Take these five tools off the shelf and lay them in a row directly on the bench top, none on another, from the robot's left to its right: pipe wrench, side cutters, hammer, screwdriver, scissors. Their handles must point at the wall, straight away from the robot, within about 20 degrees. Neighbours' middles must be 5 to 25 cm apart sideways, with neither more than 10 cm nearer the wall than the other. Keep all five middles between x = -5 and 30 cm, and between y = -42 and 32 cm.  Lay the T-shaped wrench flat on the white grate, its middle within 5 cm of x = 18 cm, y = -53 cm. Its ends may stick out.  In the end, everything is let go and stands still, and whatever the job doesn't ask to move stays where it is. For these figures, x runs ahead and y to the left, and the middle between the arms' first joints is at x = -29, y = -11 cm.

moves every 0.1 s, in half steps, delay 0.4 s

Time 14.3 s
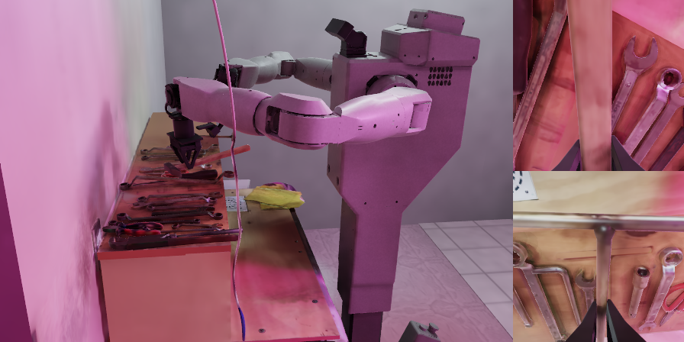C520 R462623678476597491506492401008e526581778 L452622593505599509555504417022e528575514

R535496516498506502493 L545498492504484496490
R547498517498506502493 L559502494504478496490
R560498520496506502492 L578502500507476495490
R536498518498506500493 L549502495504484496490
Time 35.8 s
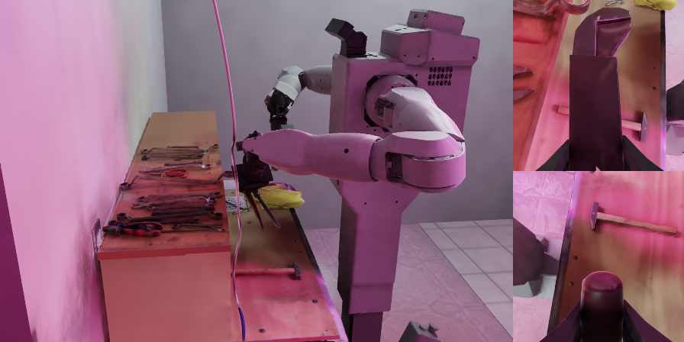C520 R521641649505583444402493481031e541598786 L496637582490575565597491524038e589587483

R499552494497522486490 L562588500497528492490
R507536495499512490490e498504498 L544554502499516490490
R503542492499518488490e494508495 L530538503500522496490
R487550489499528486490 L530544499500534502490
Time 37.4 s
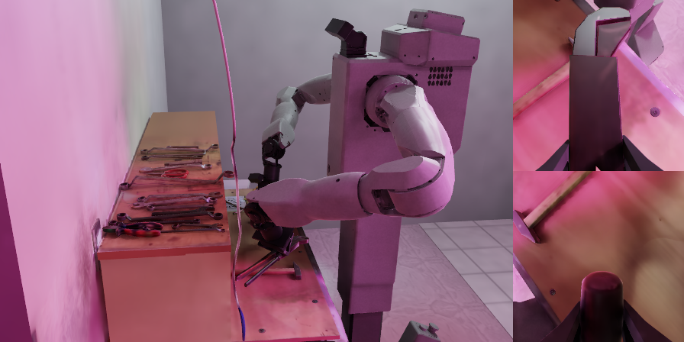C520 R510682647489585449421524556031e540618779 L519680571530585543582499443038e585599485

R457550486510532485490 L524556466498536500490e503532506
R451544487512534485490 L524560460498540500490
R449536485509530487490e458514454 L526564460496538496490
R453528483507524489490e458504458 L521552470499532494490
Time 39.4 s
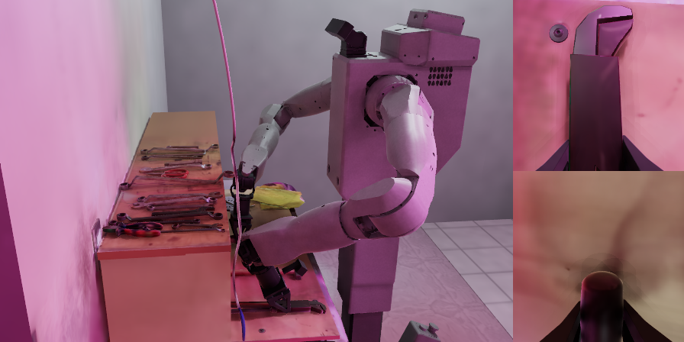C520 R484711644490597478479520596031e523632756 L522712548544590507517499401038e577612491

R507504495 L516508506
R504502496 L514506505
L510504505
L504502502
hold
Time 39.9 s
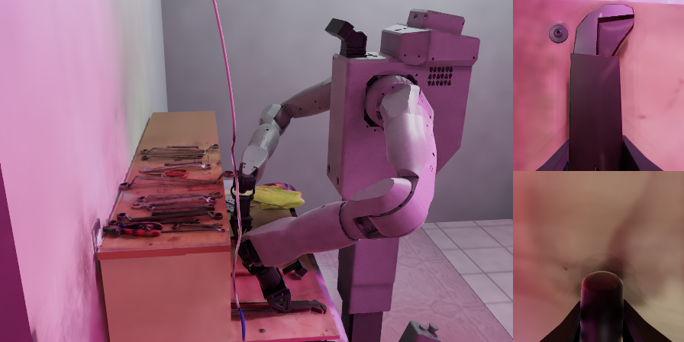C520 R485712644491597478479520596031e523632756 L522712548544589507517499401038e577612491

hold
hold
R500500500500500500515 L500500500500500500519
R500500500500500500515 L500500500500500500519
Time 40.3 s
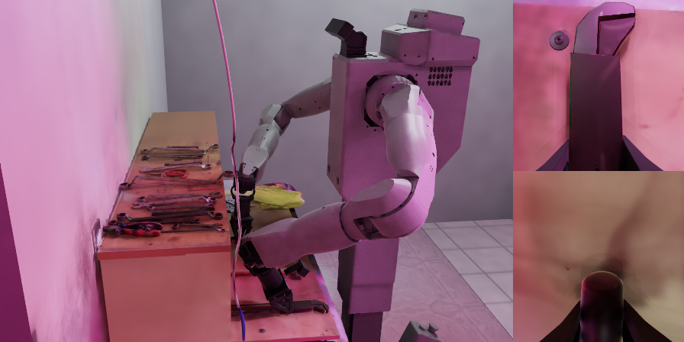C520 R485712644491597478479520596031e523632756 L524713549545589507517500401038e578613491

R500500500500500500514 L500500500500500500517
hold
hold
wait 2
R500482500 L500482500
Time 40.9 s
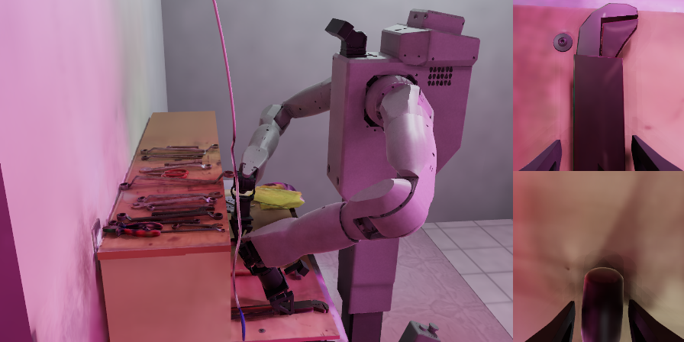C520 R485712644491597478479520596044e523632756 L524713549545589508517500401055e578613491

R500464500 L502464500
R538446502491490505500 L509444507500484502500
R568432507487482513500 L516436506498470504500
R583448514487478509500 L516440506498468504500
R577470514487480505500 L507446507498472502500
R569478511490480503500 L503448512500472500500
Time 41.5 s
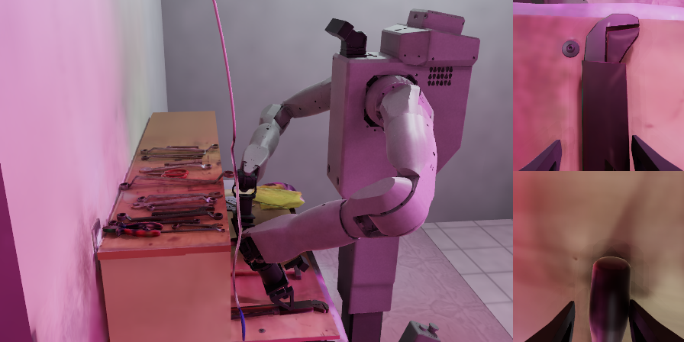C520 R487708643491597476478521595044e524631757 L524709551545589509518501402055e578611490

R543486508496488502500 L499466506500484500500
R528482505494484499500 L495460510498484500500
R520474500490476501500 L492444517498474498500
R520472502490478501500 L488440519500474500500
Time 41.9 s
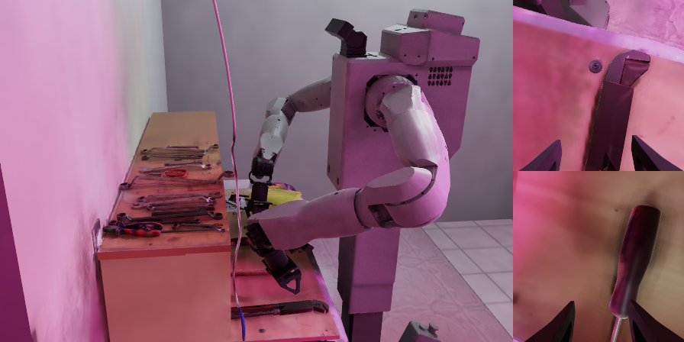C520 R501697643488593465463529588044e529627766 L526697553541590517539500408055e585605487

R508470505492480503500 L482438516500476502500
R500470502492478503500 L484438517498474498500
R496468500492478503500 L482434518500474498500
R486458501489474507500 L470418523500470498506
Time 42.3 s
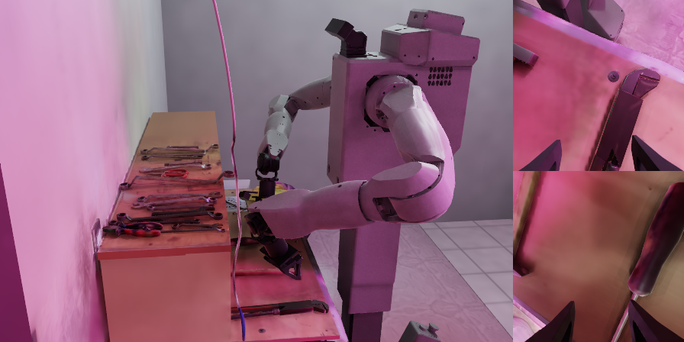C520 R508693642494590457451534580044e532624770 L525688558539589524553499415055e586602486

R480446500489468511500 L463404526500462498506
R472436501490466517500 L455398528500460498500
R470432499490466519500 L455398524500462498500e496490500
R472430501492468521500 L456402520502462498500e496492500
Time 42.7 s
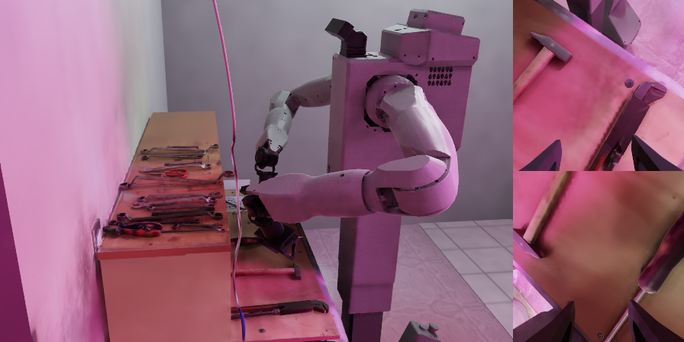C520 R510687642501587450438539568044e533621773 L521675562535589530568498427056e587599485

R470428503492470521500 L460412520504462498500
R472424501494468521500e481442508 L464426514502462496500
R470424501494468523500e477436506 L453418509502460500500
R470416501495464526500e476434504 L441416504504460504506
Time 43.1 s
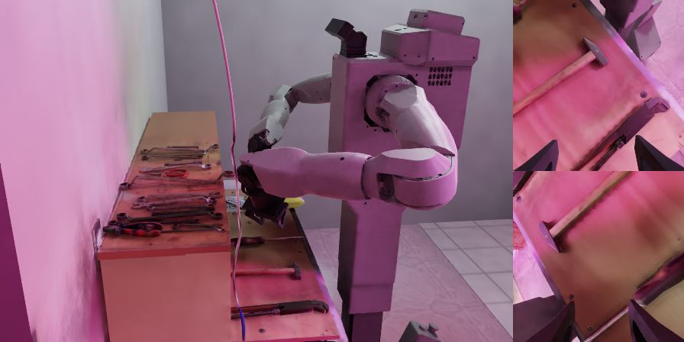C520 R506675640505583444419536546044e531615774 L510653567525588540586498449060e586595485

R464408500495462528500 L444430498504460502506
R462410500497464526500 L441446492504460502500
R464420498500468524500 L439456488506460503500
R464430496502468522500 L435464485506462503500
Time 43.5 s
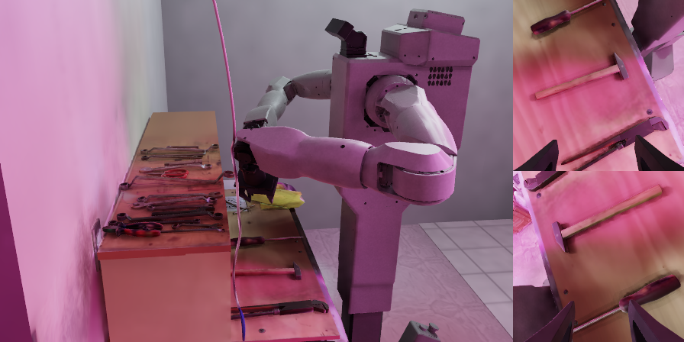C520 R502662640507580441407527525044e528606775 L502637571515587547597497475061e584593484

R467434493502466520500 L436474481506462503500
R461436492502466520500 L434484479506460503500
R455436491502466520500 L438490476506460503500
R449446491504466521500 L439498472506462505505
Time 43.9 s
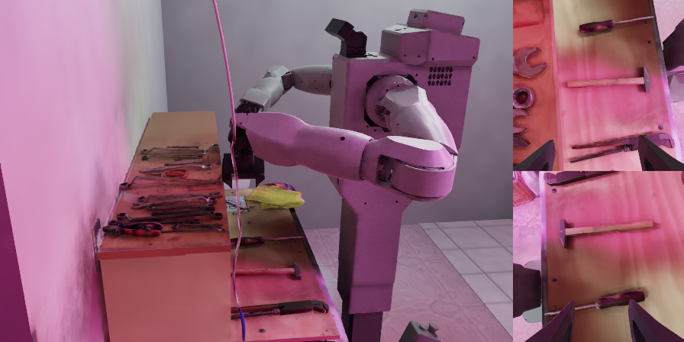C520 R497645640510581442401511498044e524595775 L490627569499586552600499504065e583591484

R445452490506466521500e465476464 L441506472508462503505
R441460490506466519500e464488460 L443514470508462503505
R439472488506466517500 L443518468506462503500
R437486492509466515500 L447520469506462503500
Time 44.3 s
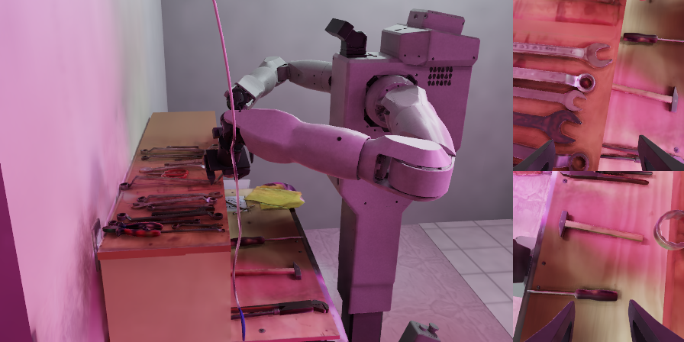C520 R490634639514583446404499473044e518585770 L476622564480583552594502533066e582591485

R433482489509466515500 L447520469506462503500
R429480487508466517500e461502446 L451524469506462503500
R427486487510466517500e462512442 L449524467506462503500
R433506487511466511500 L453524469506462499500
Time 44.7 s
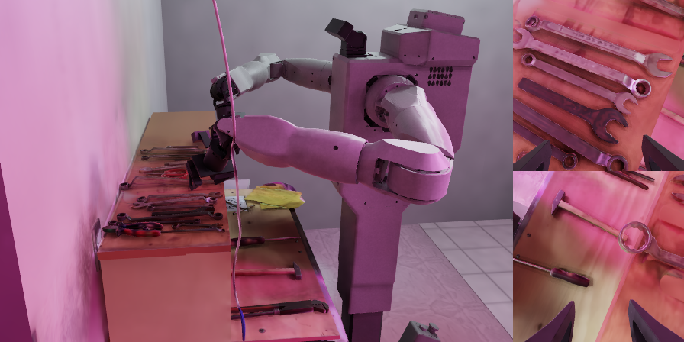C520 R479627638516588455415489449044e511581763 L463623557462579547581504558071e581593485

R437518492513466509500 L455522469506462499500
R433508489513466513500 L457518472504464498500
R431502489513466515500 L461518470503462494500
R433500489513466513500e472498441 L463510468503464492500
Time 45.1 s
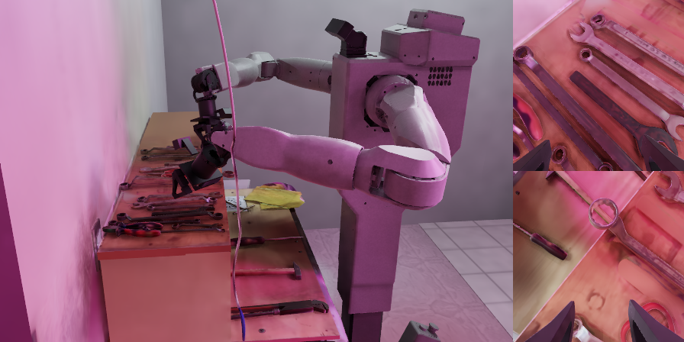C520 R465622636515592463430483431044e504579754 L453625551448576539564504577071e580596486

R441502490511470511500e475502445 L463496468501466494500
R461508490507480507500 L468478477500476500500
R470510495507482507500 L476480483500480498500
R470510499509480507500 L484498482501480492500
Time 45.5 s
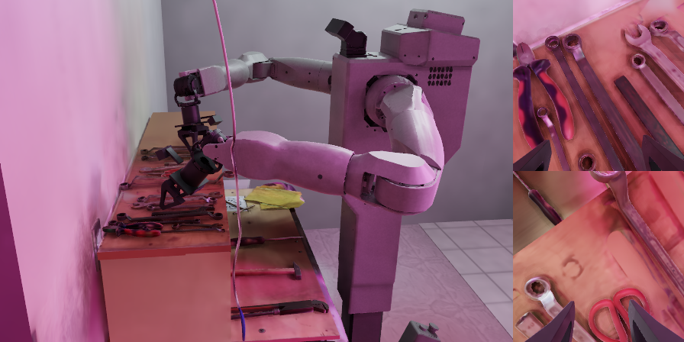C520 R451626636514597479454487412044e497578741 L444630543440577523537501593071e576599488

R472506497510482505500 L483502484499482492500
R476504496508486505500 L483490488498486496500
R488500495504494502500 L488490495500492500500
R490498497504494502500 L493496493500492498500
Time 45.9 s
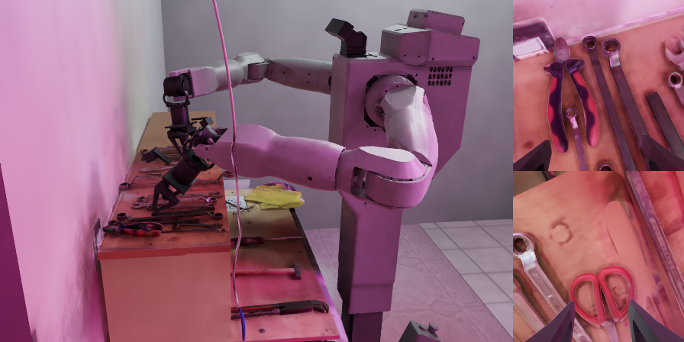C520 R442626635511599487471491405044e494577734 L439628537440579511518500598071e571597489

R486500501506488505500 L495506489499488492500e486480503
R482502500506486505500 L491506489499486492500e481476504
R486502497506486505500 L487490489499486494500
R484502498508486505500 L483476488500486496500
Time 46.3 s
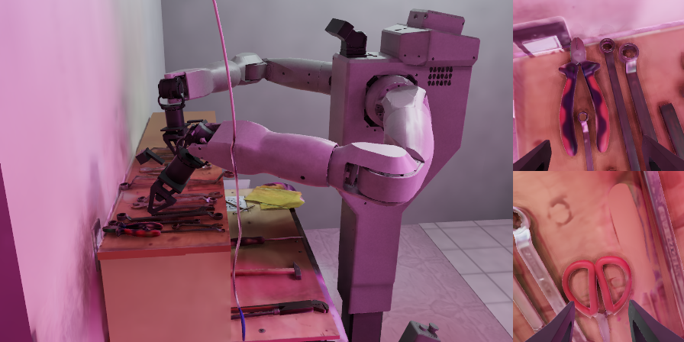C520 R438627634510599492479494402044e492577729 L436627535441581505509500600071e567595490

R490500499504492502500 L489486493500492498500
R496500498 Le496482500
Le500482498
Re500490500 L500492498
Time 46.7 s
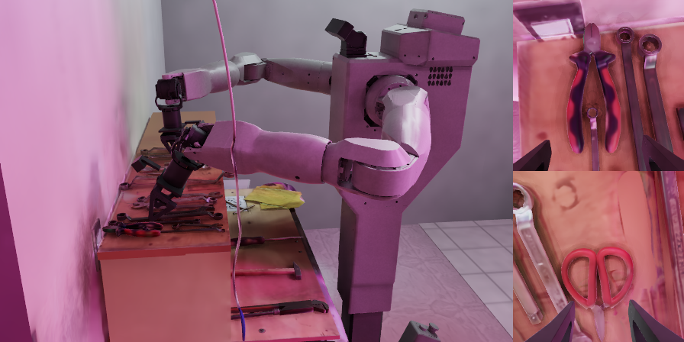C520 R435628634507600497489498401044e492576726 L436630532447585499499501600071e564593490

Re500490500 L496484500
R498496502 L498494500
L502504500
L502506500
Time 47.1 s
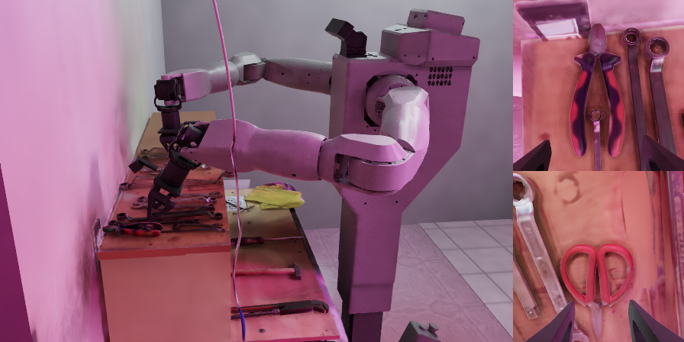C520 R435628634507600498492499400044e491576725 L435631532448586498497501600071e563591491

hold
hold
hold
hold
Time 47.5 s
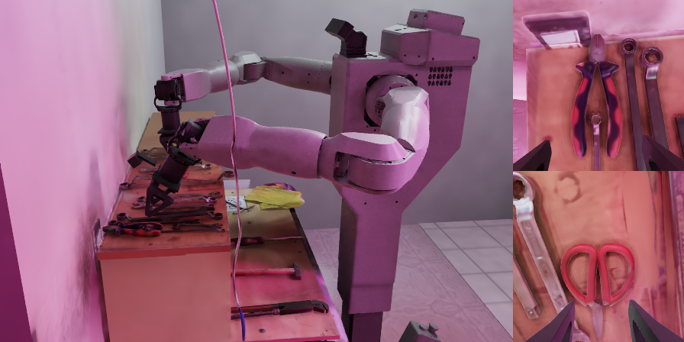C520 R435628634506600499491499400044e491575725 L434628532447585498497501600071e562590491

hold
hold
R504512502 L488512499500502498500
R506522503 L474522497
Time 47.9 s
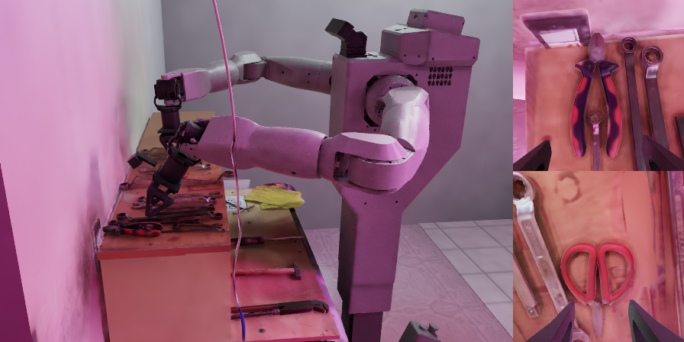C520 R435628634506600498491499400044e491575725 L434628532447585498497501600071e562590491

R508532505 L468532495498502496500
R510536505 L471534505501506494500e469490513
R509542507502500500500 L477542506501506494500e473486511
R506542505 L476534500
R504540502 L478514498
R504540502e500536498 L490522503
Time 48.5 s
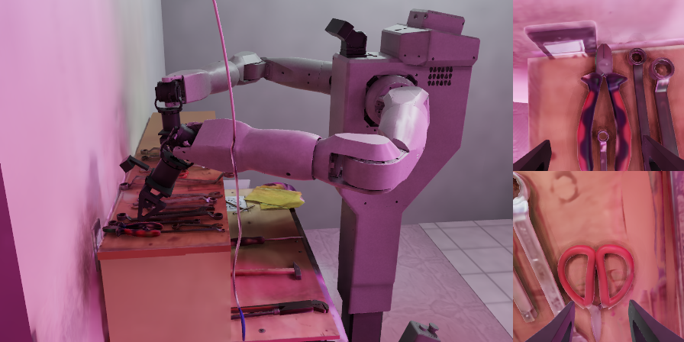C520 R435631634506600498492498400044e491576726 L430632530448585499498500600071e559591492

R502534502e500536498 L500530504
R506532503 L502528504e496492502
R504524502 L502526502e496488502
R500514502 L498510500
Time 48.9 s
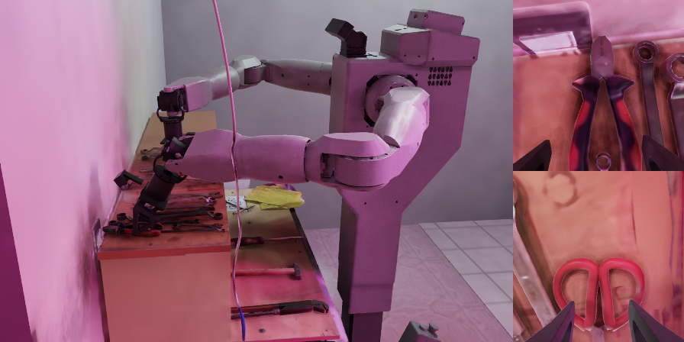C520 R435638634505600498492499400044e492580726 L426639530449586500500500600071e556590494

R498510502 L498510500500500500496
R500508502 L502512502
R500506500502500500460 L502512502498500498460
R500504502502500500460 L502512500498500498460
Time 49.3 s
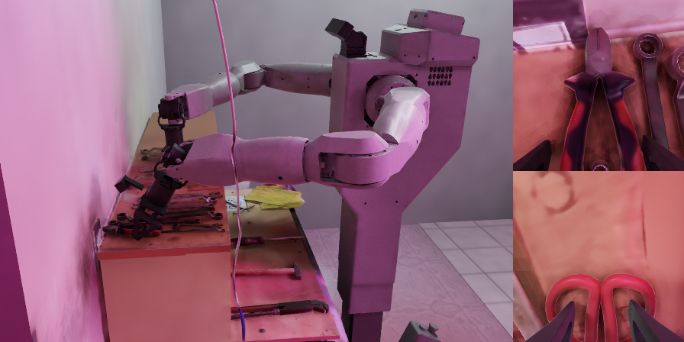C520 R436643634506600498492499400044e492584726 L426643531449586500501500600071e556589494

R502504498500500500471 L502512500498500498460
R502504500500500500477 L502512500500500498460
R500504500500500500477 L502512500500500498460
R500504500500500500477 L502510500
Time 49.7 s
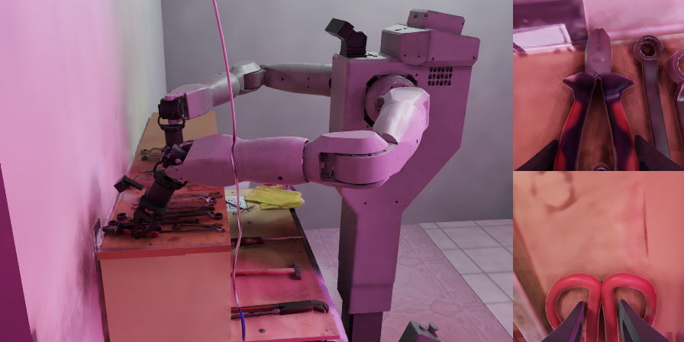C520 R436644635506600499492499400026e492584726 L426643531449586501501500600059e556589494

R500494496 L502502500
R501484494 L502492500
R500458496 L502464500500500502490
R500436496 L500440500500500504490
R496412496 L498416500499500508490
R494400495 L492392497499500514490
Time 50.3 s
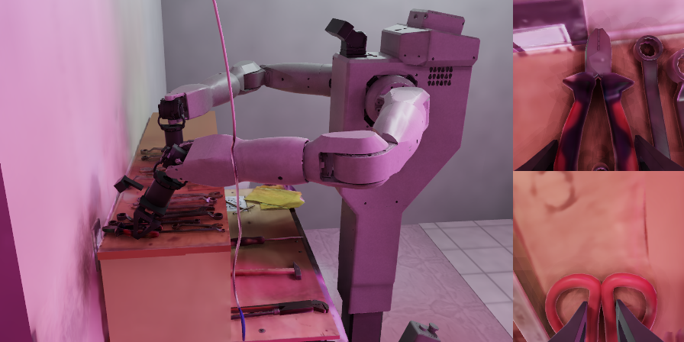C520 R436644635506600499492499400024e492584726 L426643531449586501501500600059e556589494

R496434498 L492418495499500510490
R498472498 L494458495499498506490
R500496500 L498490498
R502504502 L498494498
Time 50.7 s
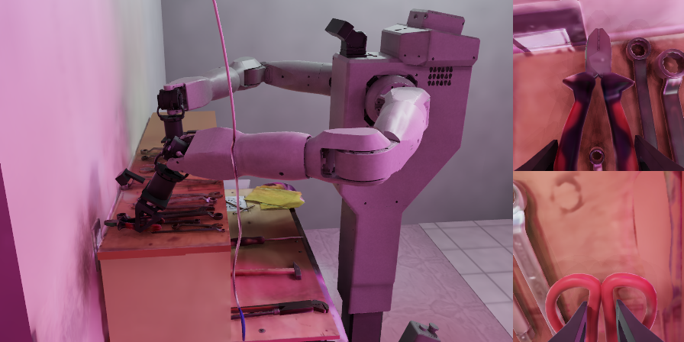C520 R437633635507600500492500400024e491580726 L427636531449586500501500600059e556587493

L498492498
R500496500 L496490500
L496490500
L498490500
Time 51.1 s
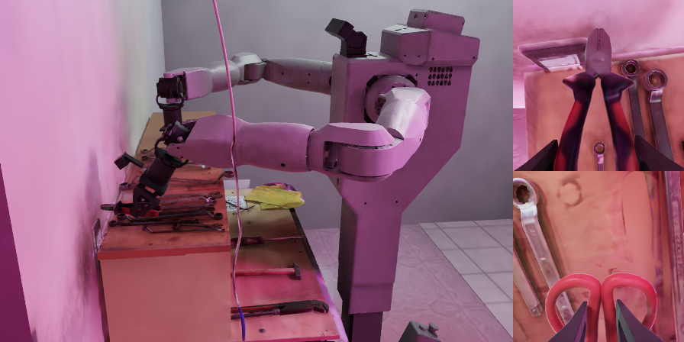C520 R436627634506600499492499400023e491576726 L427629531447585500501501600059e557585493

L498494500
hold
hold
R517496510496514498490 L522496520503512508490
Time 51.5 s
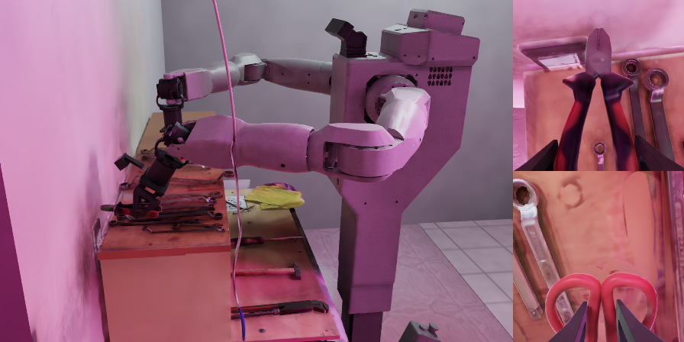C520 R436627634506600499492499400023e491577726 L426629531447584500501501600059e557585493

R534492518494528495490 L544496541505526515490
R530492521494524495490 L547502535505522511490
R527490527494524497490 L546508527503520508490
R540488526492530497490 L549504535503526510490
R538490522492522497490e519488548 L545506537503524506490
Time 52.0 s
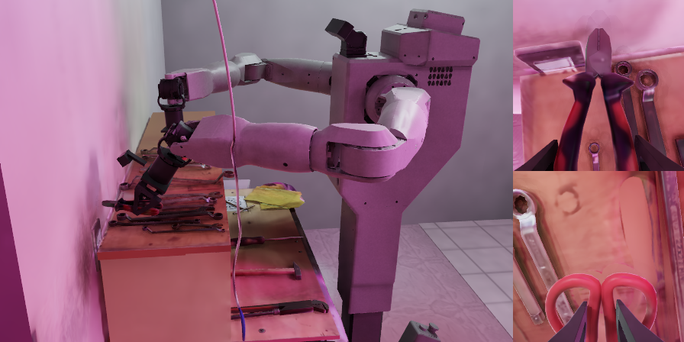C520 R439627634507600498486499401023e492577728 L428627534443582504507500600059e560585492

R536490526492522497490 L545504533502524504490
R541484530492530497490 L549504537499528506490
R540488526494524497490 L545506535502522502490
R537488530494524497490 L545504535502524500490
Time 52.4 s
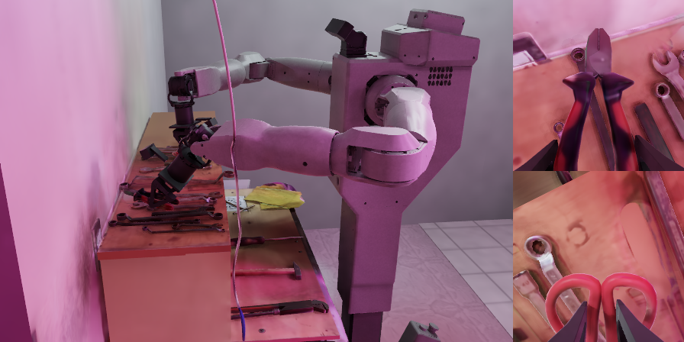C520 R447626638509599492467495406023e495577737 L437626543439577518525498597059e569586488

R543486528492530497490 L548498539500530502490
R542486524492522495490 L541496532500524502490
R537486532494522497490 L543496534500524500490
R541486530492530497490 L550496543498530500490
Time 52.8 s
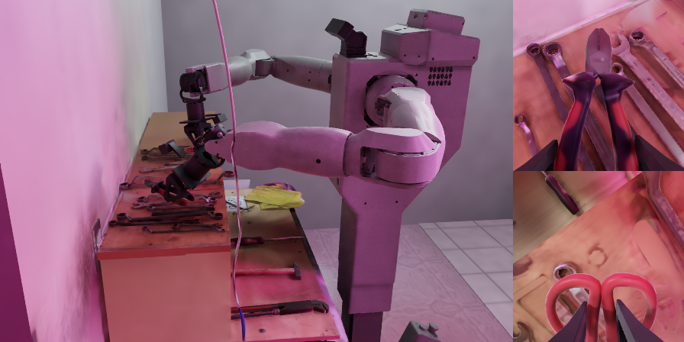C520 R454624643509599486450492414023e500576747 L446626551440575529542498591059e576586486

R542488524492524495490 L543496532498524500490
R537490530492524495490 L547496535500524498490
R541490532492528495490 L554498540498528498490
R541490528494522495490 L547500531496524498490
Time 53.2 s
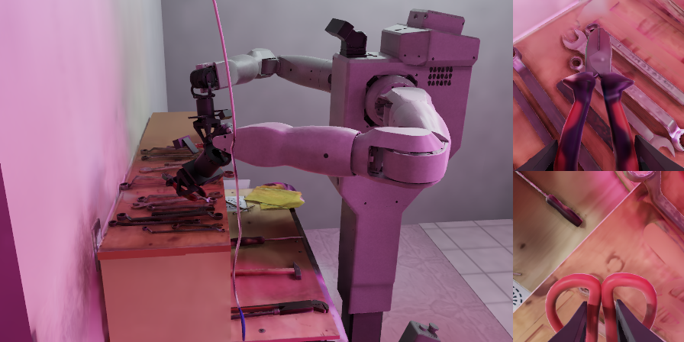C520 R463622648509597479435490425023e506576756 L455625558447574540559499581059e579585485

R537498530494524495490 L549502535496524496490
R537502528493528493490 L556504540496528496490
R538502526493522493490 L549506533498524498490
R531512529493524493490 L553512531498526496490
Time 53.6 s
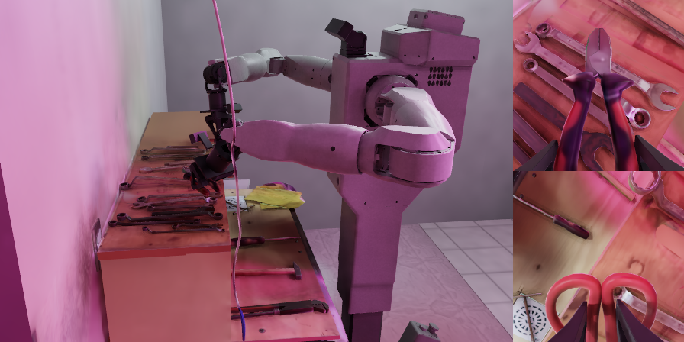C520 R472619653508596473422489438023e513577765 L464624566456576548573499568059e582584484

R531518527491528493490 L559520530494530495490
R528520525493524491490 L550518525494524495490
R525532527493522491490 L552522525496524496490e506514499
R522540524491526491490 L556532524496528498490e506518499
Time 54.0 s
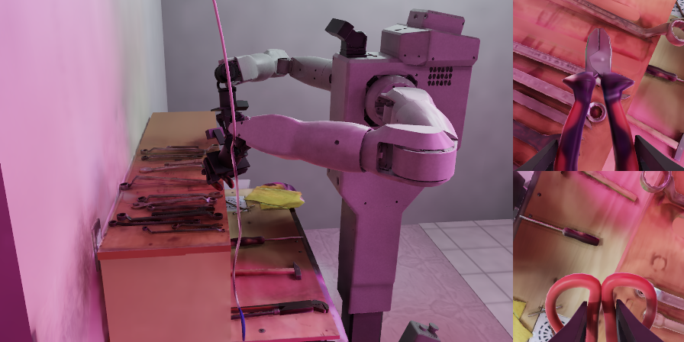C520 R479619658507594467412490453023e521579773 L475624573467577554585499553059e583584484

R520540522493524491490 L558542522496528496490
R520548524493524489490 L564564519495526489490
R514552520491526491490 L557562516495526493490
R516550520491522491490 L547546513494524497490
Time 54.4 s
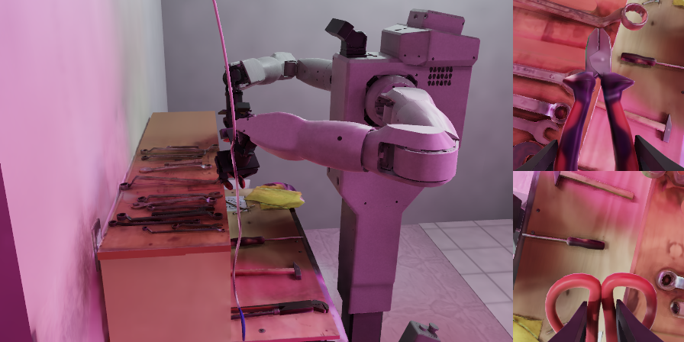C520 R483623662504591460405492471023e529583780 L483625578476579556593501538059e584584484

R518558522493524489490 L547552511494526495490
R514560520493528489490 L547562509494530495490
R514550518493522489490 L539554508496524496490
R516556518493526489490 L539556508496528498490e496526504
